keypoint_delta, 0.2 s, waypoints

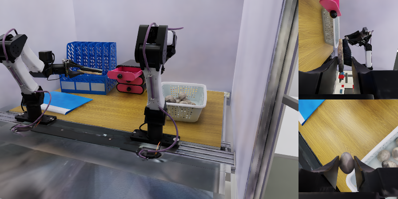R -8 289 1074, -56 60 57, 82 29 50, 33. L -366 285 1178, 95 2 30, 2 -100 1, 31. Camera 493, 0 36 93, 100 0 0

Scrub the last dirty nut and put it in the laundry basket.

R548482473579553514529529474 L500501500499530499501468499
